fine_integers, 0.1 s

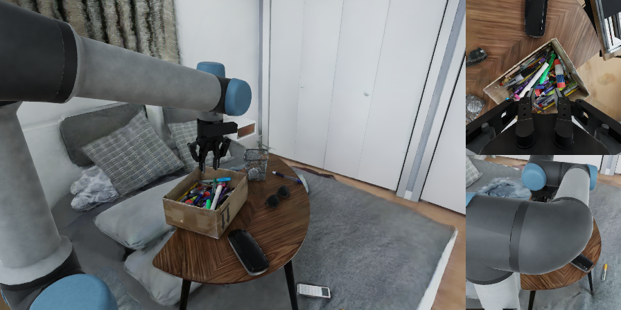R 480 138 202, -8 8 -99, -91 40 10, 35. Camera -48 -365 599, 71 55 -45, 59 -81 -6
48037,13847,20169,17050,-26123,-1745,3492

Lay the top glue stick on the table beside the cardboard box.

48008,14885,20461,17089,-26006,-1756,3492
